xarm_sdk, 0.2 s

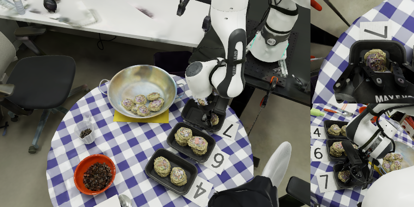R 383 -104 27, -12 36 -93, 99 6 -11, 59. Camera 1042 -60 958, -53 -28 -80, -47 88 0
arm.set_servo_cartesian([383.3, -104.2, 26.9, -173.2, -21.3, 90.8])
arm.set_gripper_position(576)

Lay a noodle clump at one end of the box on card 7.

arm.set_servo_cartesian([383.1, -105.9, 20.5, -173.6, -20.7, 90.5])
arm.set_gripper_position(246)
